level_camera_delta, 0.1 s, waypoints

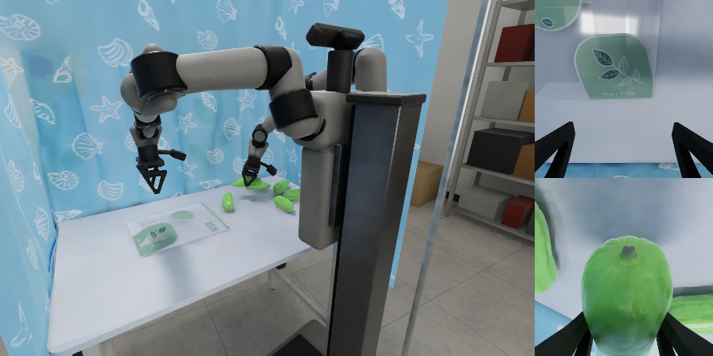R -87 449 1179, -25 96 13, -13 10 -99, 46. L -361 329 823, 1 100 0, 55 -1 -84, 79. Camera 530, 0 34 94, 100 0 0

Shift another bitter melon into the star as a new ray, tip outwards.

R498537499500496501455 L500500500500500500501
